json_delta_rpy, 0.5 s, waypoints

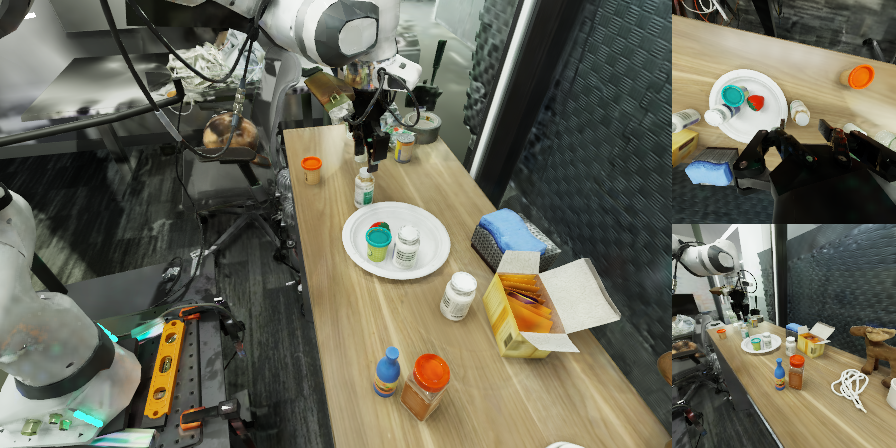R 564 228 127, 2 0 -100, -10 99 0, 58. Camera 341 -361 549, 19 69 -69, 97 -26 0

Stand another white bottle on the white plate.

{"arm": {"position": {"x": 3.1, "y": 7.3, "z": -30.8}, "rotation": {"roll": -0.1, "pitch": 1.0, "yaw": 0.0}}}
